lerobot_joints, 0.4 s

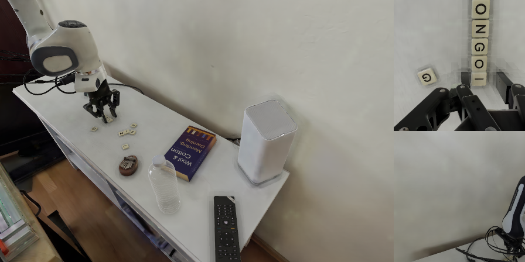R joints 18 40 -1 -138 35 179 73, 426 83 18, 0 0 -100, 100 2 0, 35. Camera 164 -610 563, 53 48 -70, 65 -76 -3
{"j1.pos": 18.2, "j2.pos": 40.2, "j3.pos": -1.1, "j4.pos": -138.2, "j5.pos": 34.6, "j6.pos": 178.9, "j7.pos": 72.6, "grip.pos": 41}

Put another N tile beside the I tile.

{"j1.pos": 15.6, "j2.pos": 33.3, "j3.pos": -2.9, "j4.pos": -143.6, "j5.pos": 25.9, "j6.pos": 176.9, "j7.pos": 61.6, "grip.pos": 41}
